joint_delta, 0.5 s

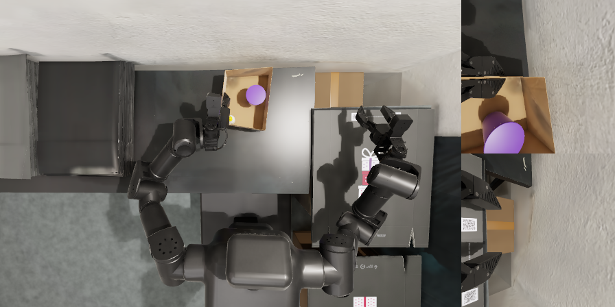R joints 0 -29 -30 -127 -11 85 30, 477 -479 128, 71 0 -71, 1 -100 0, 81. L joints -34 33 -33 -112 102 55 76, 526 104 116, 62 -7 -79, -11 -99 0, 3. Camera 374 39 1149, -8 3 -100, 0 -100 -3

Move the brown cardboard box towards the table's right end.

R507503497492497489505499 L507501496501483498483527
